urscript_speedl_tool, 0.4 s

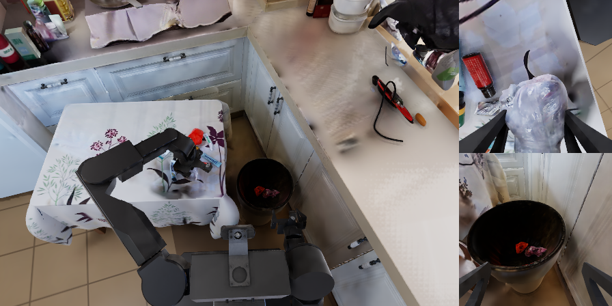R 252 1131 398, -5 34 94, 100 -1 6, 99. L -157 968 512, 0 100 -2, -41 -2 -91, 54. Camera 1054, 1 85 53, 100 -1 0

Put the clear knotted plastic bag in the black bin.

speedl(in_tool([0.000, 0.000, 0.000, 0.00, 0.00, 0.00]), a=5) # right
rq_move(2) # right
speedl(in_tool([0.004, 0.000, 0.002, -0.01, 0.00, 0.00]), a=5) # left
rq_move(221) # left
